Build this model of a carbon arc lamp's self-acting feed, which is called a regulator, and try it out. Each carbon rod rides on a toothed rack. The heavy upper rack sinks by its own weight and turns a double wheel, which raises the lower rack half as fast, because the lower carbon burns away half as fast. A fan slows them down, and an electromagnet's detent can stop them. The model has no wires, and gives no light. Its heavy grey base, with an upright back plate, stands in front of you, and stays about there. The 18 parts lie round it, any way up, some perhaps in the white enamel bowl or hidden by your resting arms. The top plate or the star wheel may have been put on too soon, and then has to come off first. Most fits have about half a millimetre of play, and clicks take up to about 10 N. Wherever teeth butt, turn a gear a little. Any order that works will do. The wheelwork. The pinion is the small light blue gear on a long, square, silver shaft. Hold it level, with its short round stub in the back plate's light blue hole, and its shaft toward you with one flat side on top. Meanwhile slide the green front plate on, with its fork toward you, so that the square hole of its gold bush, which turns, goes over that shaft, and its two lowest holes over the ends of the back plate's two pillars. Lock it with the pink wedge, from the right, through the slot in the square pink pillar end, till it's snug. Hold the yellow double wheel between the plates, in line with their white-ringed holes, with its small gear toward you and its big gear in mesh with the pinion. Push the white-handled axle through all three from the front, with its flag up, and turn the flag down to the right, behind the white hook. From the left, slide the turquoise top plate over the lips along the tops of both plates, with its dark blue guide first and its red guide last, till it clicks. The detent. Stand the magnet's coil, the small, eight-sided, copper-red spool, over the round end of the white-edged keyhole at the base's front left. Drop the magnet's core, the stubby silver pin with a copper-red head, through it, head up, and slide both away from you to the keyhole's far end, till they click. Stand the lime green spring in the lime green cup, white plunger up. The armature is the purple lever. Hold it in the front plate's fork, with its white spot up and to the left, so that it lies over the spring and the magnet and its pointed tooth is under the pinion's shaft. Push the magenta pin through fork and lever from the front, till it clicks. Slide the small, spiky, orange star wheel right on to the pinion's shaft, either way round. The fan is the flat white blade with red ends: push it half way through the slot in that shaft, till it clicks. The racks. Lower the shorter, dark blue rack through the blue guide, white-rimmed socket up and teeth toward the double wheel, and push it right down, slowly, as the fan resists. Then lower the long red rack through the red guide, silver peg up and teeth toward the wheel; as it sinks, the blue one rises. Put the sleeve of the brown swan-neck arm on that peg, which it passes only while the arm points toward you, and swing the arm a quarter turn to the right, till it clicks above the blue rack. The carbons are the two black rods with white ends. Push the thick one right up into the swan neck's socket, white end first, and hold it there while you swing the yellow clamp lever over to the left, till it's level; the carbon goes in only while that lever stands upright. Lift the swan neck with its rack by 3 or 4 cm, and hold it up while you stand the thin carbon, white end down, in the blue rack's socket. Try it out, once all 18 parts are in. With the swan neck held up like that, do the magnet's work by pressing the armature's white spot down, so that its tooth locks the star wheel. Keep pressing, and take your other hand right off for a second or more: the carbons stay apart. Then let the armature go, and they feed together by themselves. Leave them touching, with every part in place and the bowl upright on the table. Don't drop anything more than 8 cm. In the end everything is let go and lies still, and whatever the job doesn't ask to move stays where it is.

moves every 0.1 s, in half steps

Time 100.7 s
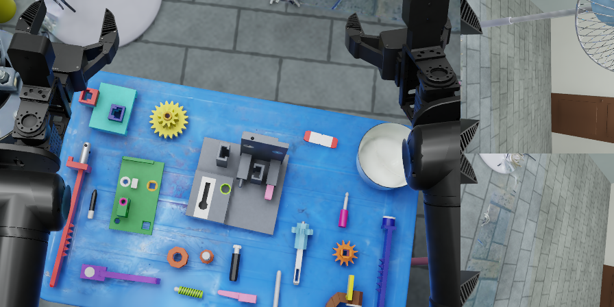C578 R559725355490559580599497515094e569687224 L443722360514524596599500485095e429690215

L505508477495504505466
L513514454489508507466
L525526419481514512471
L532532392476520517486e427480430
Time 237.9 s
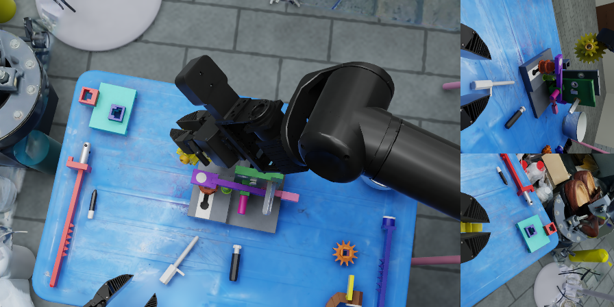C578 R480734308444580521556518581011e583662259 L465759249554548569578501438043e406664164

R504512500503484477490 L510550465489496505500
R506512501503484477490 L521536506
R504512500501484478490 L514514520
R506512499501484478490 L505506507
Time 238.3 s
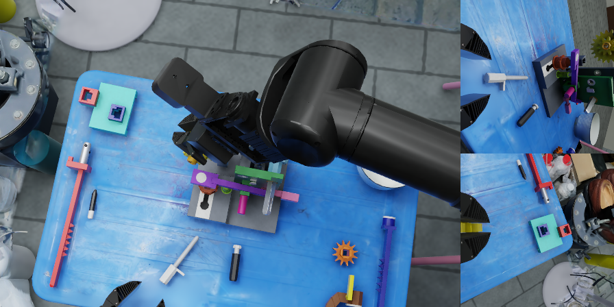C578 R481736308454587517549509587011e578659264 L468765248553551568579500439043e409667164

R506510499501484478490 L502504498
R506512499499484478490
R504512502499482478490
R508512501499482478490
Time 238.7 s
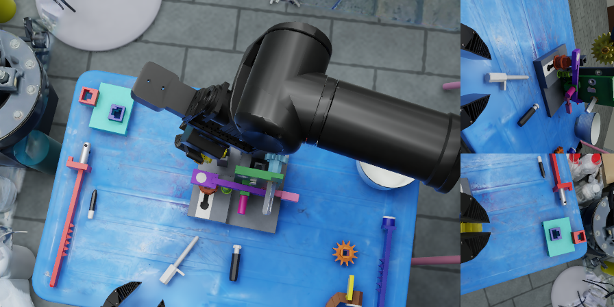C578 R482738308467594511537502593011e568653271 L468765248553551568579500439043e409667164

R508512501500482480490
R508512501498482480490
R510512501497482478490
R510512503497482478490
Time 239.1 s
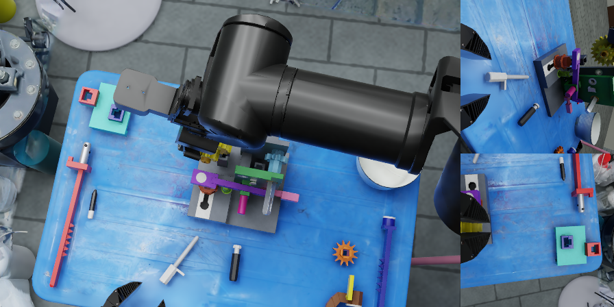C578 R483740307478597506526500596011e560648275 L468765248553551568579499439043e409667164

R528516499498488484490
R546520497499494490490
R551522492
R541520493
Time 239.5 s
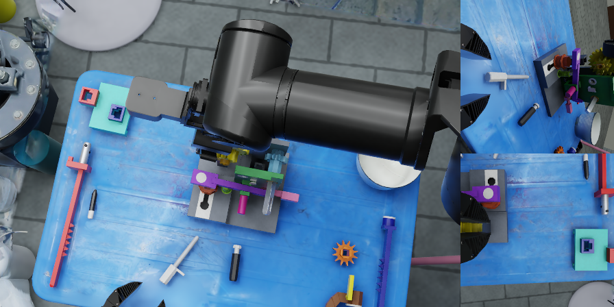C578 R491744307485599503521500598011e561645276 L468765248553551568579499439043e409667164

R522512495
R507508495
R500504496
R500504496
R500504496
R500502496
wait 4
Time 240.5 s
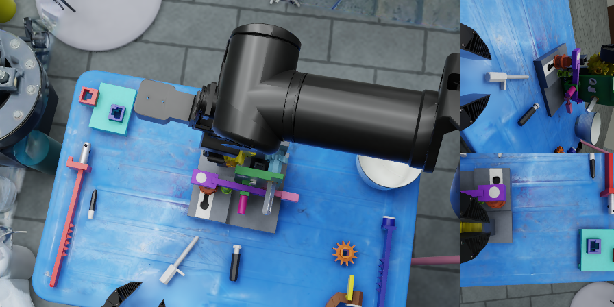C578 R493745306485599503520500598011e563646275 L468765248553551568579499439043e409667164

hold
L509508511
L516514518502498500500
L512510517
L510510513
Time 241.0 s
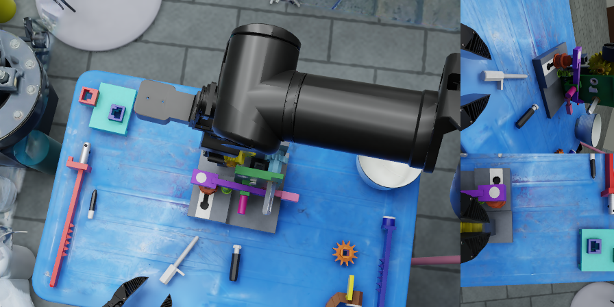C578 R493745306485599503520500598011e563646275 L470767250552551568580500439043e412670166

L508510515502500500500
L510508515
L507506511
L507506509
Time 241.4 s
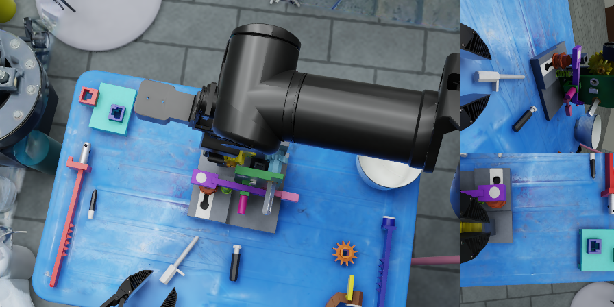C578 R493745306485599503520500598011e563646275 L472769253552550569580500439043e413672167

L507508509
L507508511
L505506507
L502504504502500500460
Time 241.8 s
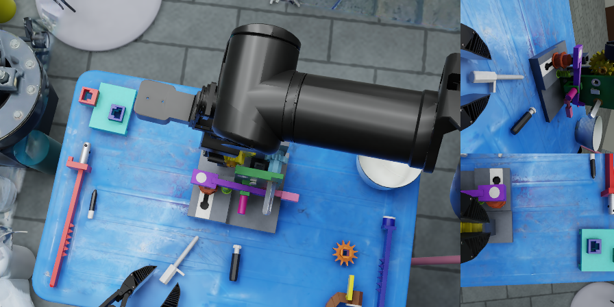C578 R493745306485599503520500598011e563646275 L473770255552550569579500439038e415673169

L502502502500500500460
L500500502500498500468
L500498502500498498486
L500498502500500498486
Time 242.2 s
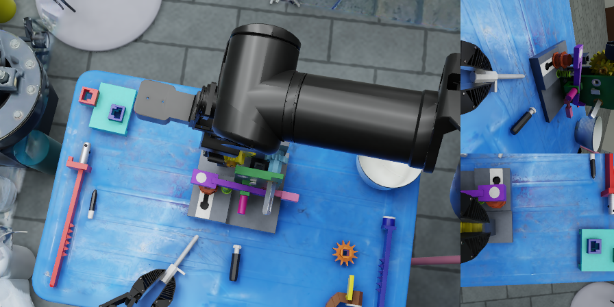C578 R493745306485599503520500598011e563646275 L474771255552550569580500440015e415674169

L498500500500500500486
hold
hold
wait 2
L500474500
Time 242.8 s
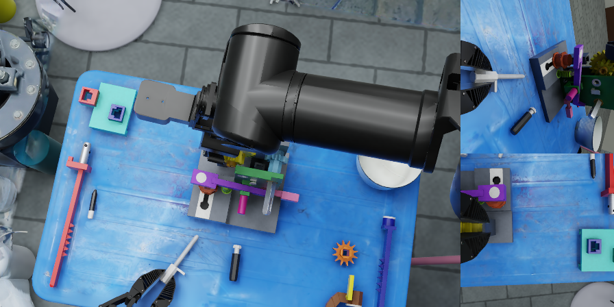C578 R493745306485599503520500598011e563646275 L474770255552550569580500440015e415673168

L500450500
L513446507495488478490
L526452513489478457490
L536466514484476446490
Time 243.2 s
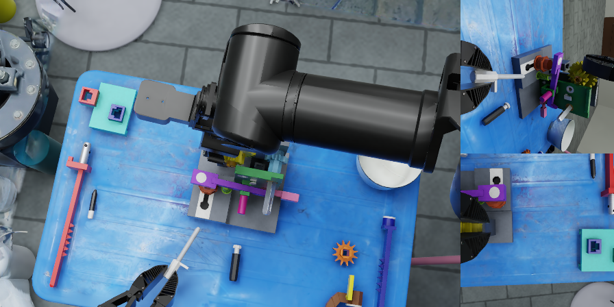C578 R493745306485599503520500598011e563646275 L477760257555543572583479449015e416671165

L538478516483478442490
L540484515481478442490
L538484518481480442490
L540482515481484440490
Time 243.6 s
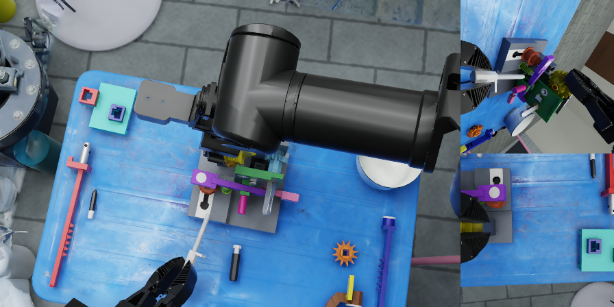C578 R493745306485599503520500598011e563646275 L484755260559527576571438467015e423675166

L538482518479486440490e514518520
L540482517479488440490e505518524
L542482515481492438490
L542482515479496438490
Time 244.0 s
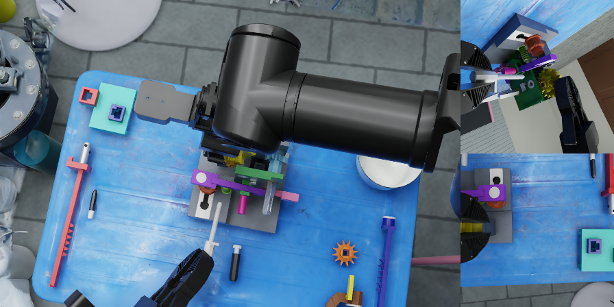C578 R493745306485599503520500598011e563646275 L492752263562512578537408485015e426678170

L540480517479498440490
L535482522482498448490
L531486523485500455490
L522492530491500475490e494518539
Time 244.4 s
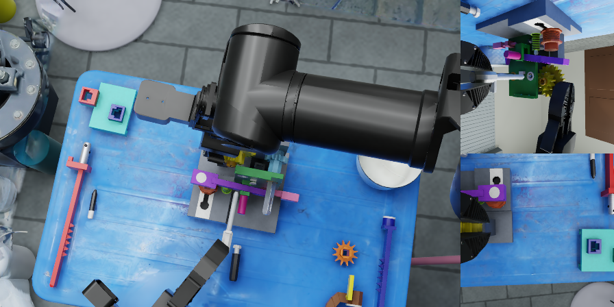C578 R493745306485599503520500598011e563646275 L498748268562500578502400498015e428681175

L514498537497500490490e489516540
L512498521
L507498507
hold
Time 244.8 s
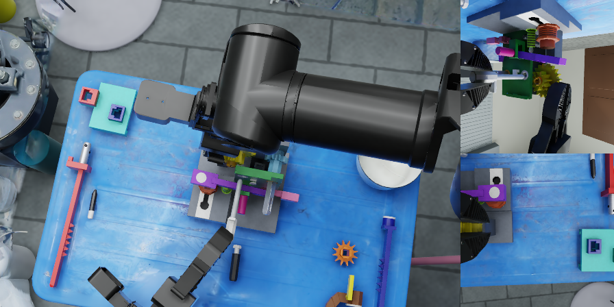C578 R493745306485599503520500598011e563646275 L500748271562498578499400498015e427683179

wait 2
R500500498
R500500496500498500490
R504504496
R512506499
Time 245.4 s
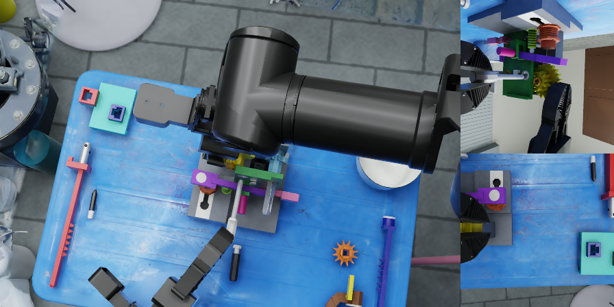C578 R493745305485599503519500598011e563646275 L500748271563498578499400498015e427683179

R516508500
R518510500
R516510498
R516508498
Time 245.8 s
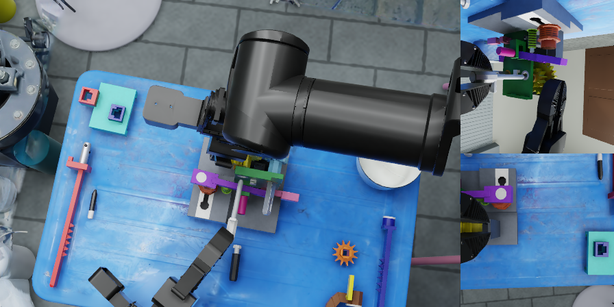C578 R496747305485599503519500598011e566646275 L500748271563498578499400498015e427683179

R512506499
R510506501
R510504501
R510504499
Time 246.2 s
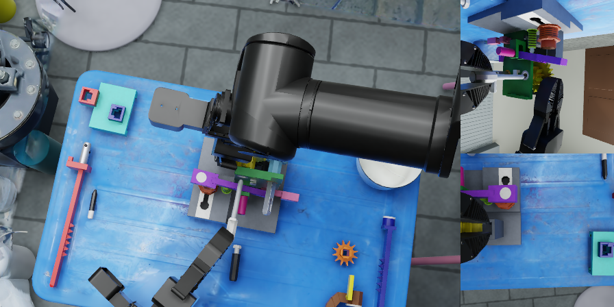C578 R497747304485599503519500598011e567646275 L500748271563498578499400498015e427683179

R506502501
R504502502
R504502502
R504502502
hold
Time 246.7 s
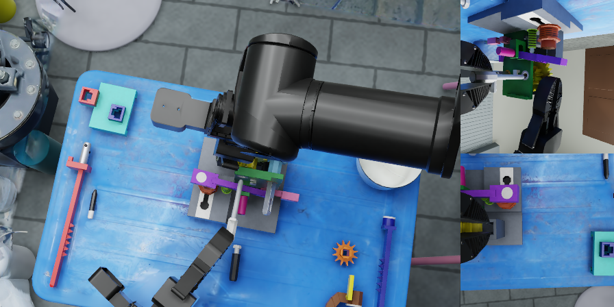C578 R498748304485599503519500598011e567647274 L500748271563498578499400498015e427683179

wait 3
R500500500 L502502498498500502490
R500498502 L504504498
L504500502
L503500508
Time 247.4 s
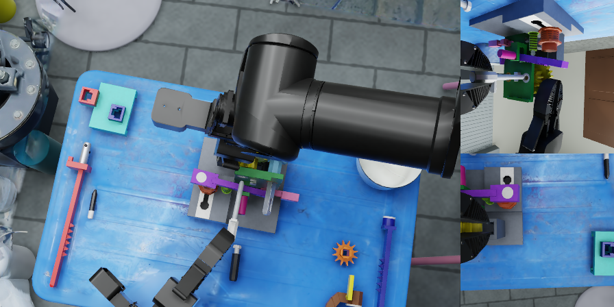C578 R498748304485599503520500598011e568647274 L500749271563500578500400499015e427683179

L503498510e487504514
L503498510e485502514
L505498505
L503498508
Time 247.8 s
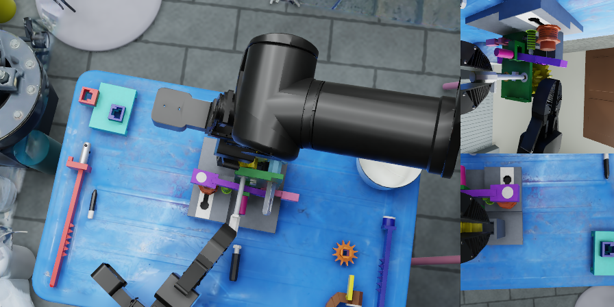C578 R498748304485599503519500598011e568646274 L501749273563500578500400499015e426684181

L501500508
L501500508
L501500508
L503498508e489502511
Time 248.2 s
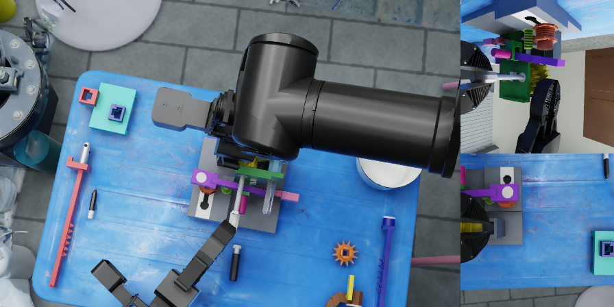C578 R498747305485599503519500598011e568646275 L501749274563499578500400499015e426684182

L503500508e487502514
L503500508
L503500510
L503500512
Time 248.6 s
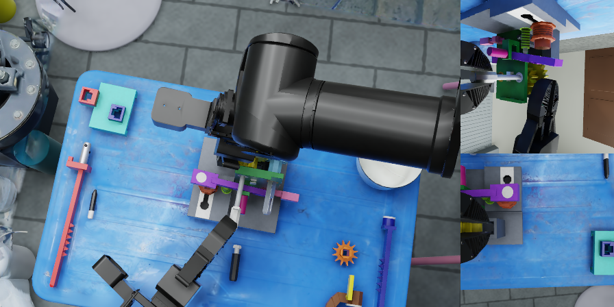C578 R498747305485599503519500598011e568646275 L501749276563499578500400499015e424685185

L504500514
L504500516
L504500516
L504500516
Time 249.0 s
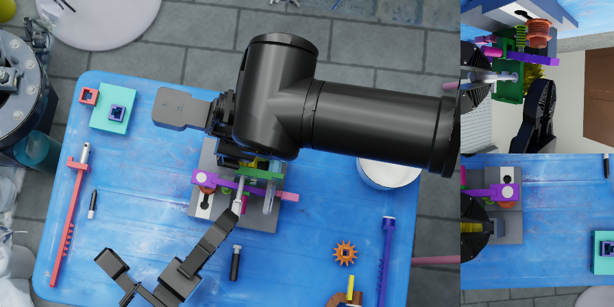C578 R498747305485599503519500598011e568646275 L502749279563499578500400499015e425686187

L504500516e494504517
L504500516e492504517
L504500514
L504500514
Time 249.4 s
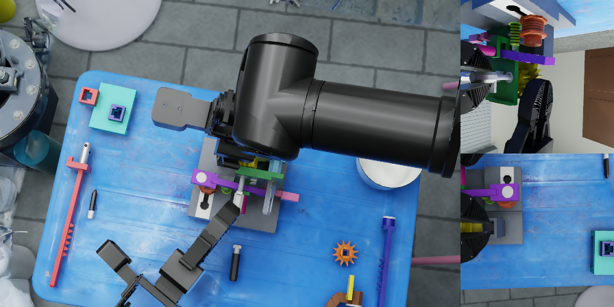C578 R498747305485599503519500598011e568646275 L503749282563499578500400499015e424686190

L504500516
L504500516
L504500516
L504500516
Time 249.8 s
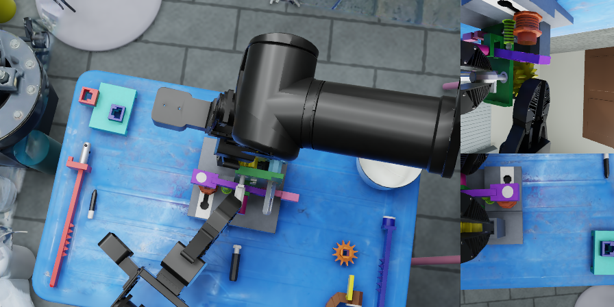C578 R498747305485599503519500598011e568646275 L503749285563499578500400499015e425687192

L504500516
L504500518
L504500518e494502519
L504500516e492502517
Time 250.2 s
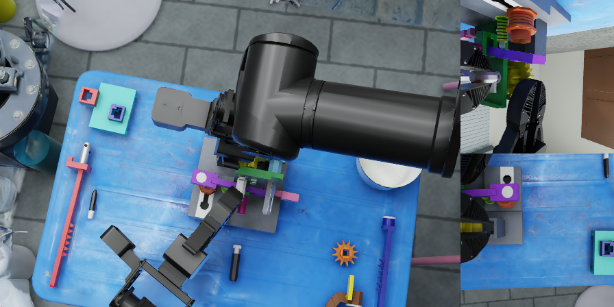C578 R498747305485599503519500598011e568646275 L504748288562499578500400499015e425688194

L503500510
L500500504
hold
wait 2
R500500500500500500514
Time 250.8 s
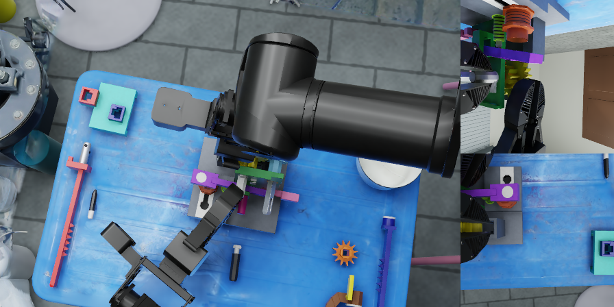C578 R498747305485599503519500598011e568646275 L504748289563499578500400499015e425688195

R500500500500500500508
R500500500500500500506
hold
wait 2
R502482500
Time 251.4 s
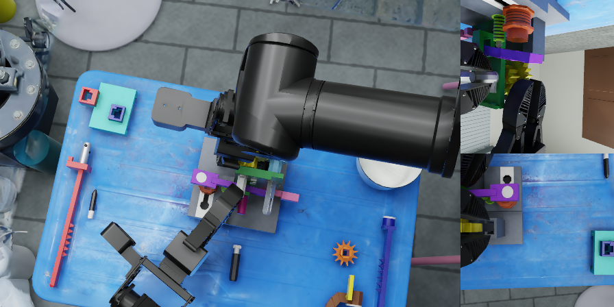C578 R498747304485599503520500598018e569646275 L504748289563499578500400499015e425688195

R506464497
R530442499502502502500
R556434494
R599456488502506498540
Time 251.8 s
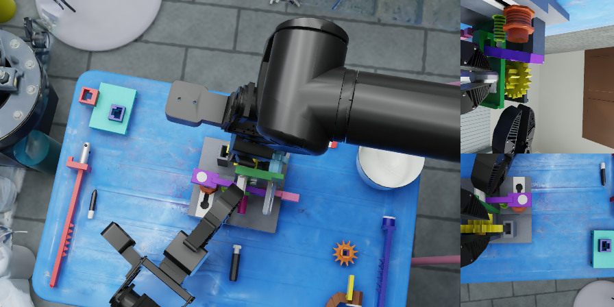C578 R507736303484599504521500598023e579641273 L504748289563499578500400499015e425688195

R627482483502508498540
R624488475500506500540
R622488478500506500524
R619492470500514500513
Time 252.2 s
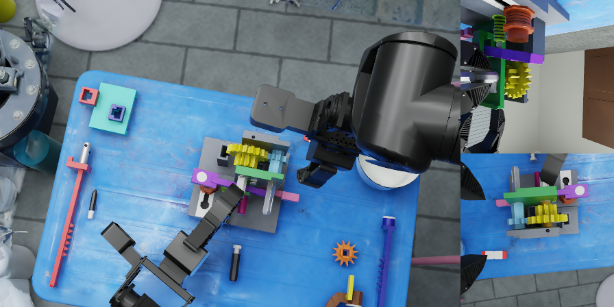C578 R533733299486599505528499596067e601636263 L504748289563499578500400499015e425688195

R620498462502520500505
R613510447502530502500
R607518435502538502500
R600526422500546504500
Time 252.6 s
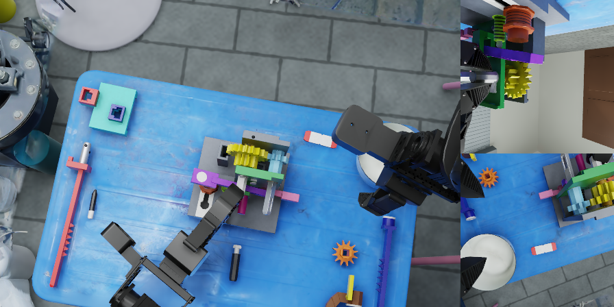C578 R557735289487598511550497586070e618633244 L504749289563499578500400499015e425688195

R593532419502552504500
R590538411503556506500
R586540405503558508500
R531552404503554506500
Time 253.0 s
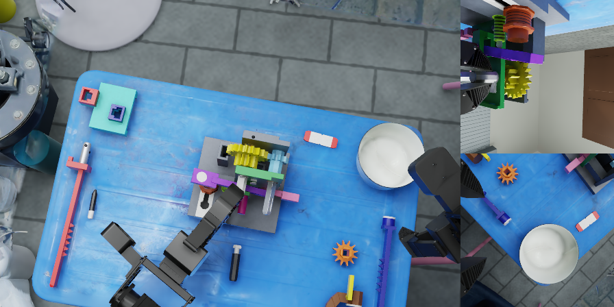C578 R574742274489597521581496558070e628630224 L504749289563499578500400499015e425688195

R473562405501550506500
R413556426499530508500
R387548449496514504500
R391552477498506504500
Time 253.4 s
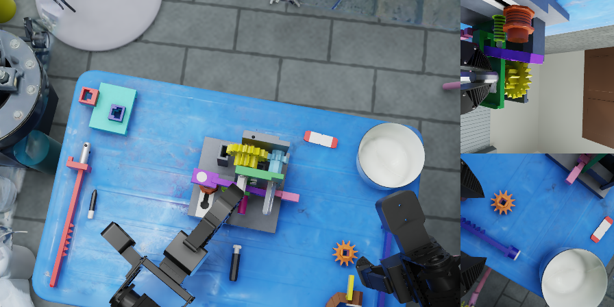C578 R558753263491597524592499540070e625639225 L504749289563499578500400499015e425688195

R418564485498504502500
R461558494
R484546500e480538500
R500526502e491520493
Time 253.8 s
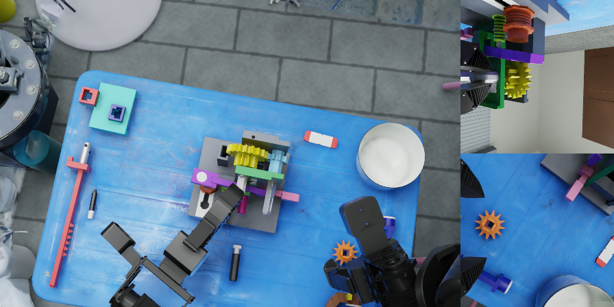C578 R550763262491597524592499539070e619650229 L504748289563499578500400499015e425688195

R498508496
hold
hold
L500500500499500512490
L500498502503500524490
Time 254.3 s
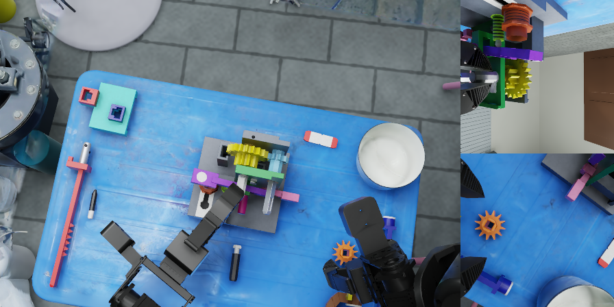C578 R550763262491597524592499539070e619651228 L504748289563503578506400498015e424687194

L500498500506500536490
L500500500507498543490
L500498500507498545490
L500498500507500545490
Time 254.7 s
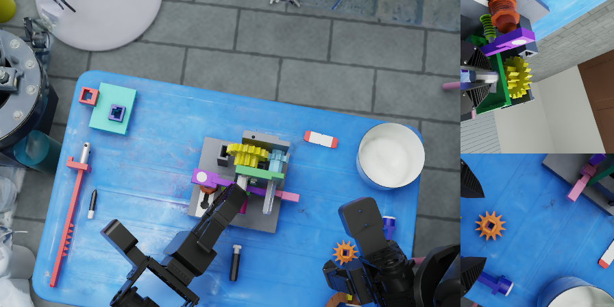C578 R550763262491597524592499539070e619651228 L504748289559518579538408493015e421686191

L500500500507500545490
L500500500509500545490
L500500500509500545490
Re500500500 L500500500505500526490e491500509
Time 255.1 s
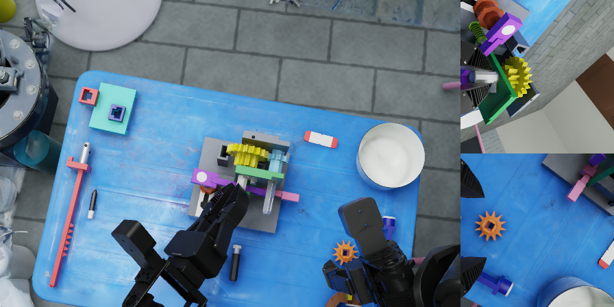C578 R550763262491597524592499539070e619651228 L504748289551530581564425487015e420686192

L500500500505500528490
Re500500500 L500502500505500522490e490500515
Re500500500 Le488500519
Re500500500 Le486500520
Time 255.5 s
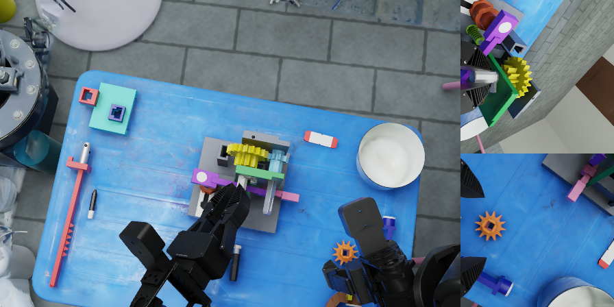C578 R550763262491597524592499539070e619651228 L504748289548533581572432486015e418686195

Re500500500 Le486500520
L498502500503502524490
Re500500500 L498502500503502524490e490500517
Re500500500 Le490500521
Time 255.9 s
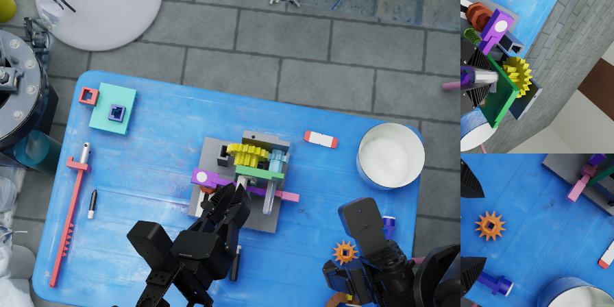C578 R550763262491597524592499539070e619651228 L504748289545537582578439485015e416686198

Re500500500 Le491500523
Re500500500 Le491500525
Re500500500 Le491500525
L500502500505500522490
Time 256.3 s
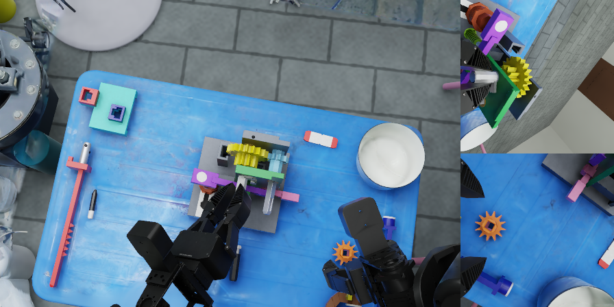C578 R550763262491597524592499539070e619651228 L504748289545537582578439485015e415686201

Re500500500 L500502500505500522490e495500527
Re500500500 Le493500529
Re500500500 Le491498529
L498502500505500522490
